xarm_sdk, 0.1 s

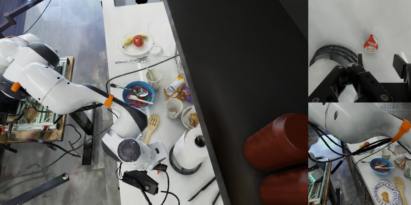R 624 -510 99, 24 1 -97, -87 43 -22, 54. Camera 600 -656 1010, 4 45 -89, 100 -6 1
arm.set_servo_cartesian([624.0, -510.2, 98.9, -167.3, 6.4, -114.9])
arm.set_gripper_position(522)

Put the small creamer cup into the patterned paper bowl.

arm.set_servo_cartesian([625.2, -514.6, 90.1, -168.2, 5.7, -114.8])
arm.set_gripper_position(515)
